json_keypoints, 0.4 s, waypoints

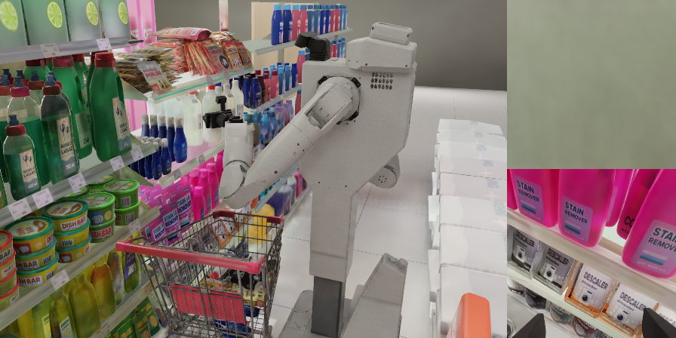R 430 -222 -432, 79 38 -49, 49 -86 12, 51. L 608 -94 -171, 83 -56 -2, -56 -83 0, 82. Camera -331 1674 301, 36 -87 -34, -92 -38 0
{"right": {"points": [335.5, -267.2, -373.3, 412.5, -191.0, -436.0, 447.6, -252.4, -427.1]}, "left": {"points": [509.3, -26.7, -167.9, 579.6, -136.5, -170.6, 637.3, -52.0, -170.6]}}

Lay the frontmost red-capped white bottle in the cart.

{"right": {"points": [335.4, -267.2, -373.1, 412.1, -190.6, -435.9, 447.7, -252.9, -427.0]}, "left": {"points": [394.8, 47.4, -171.8, 476.1, -45.9, -178.4, 511.1, 5.1, -178.9]}}
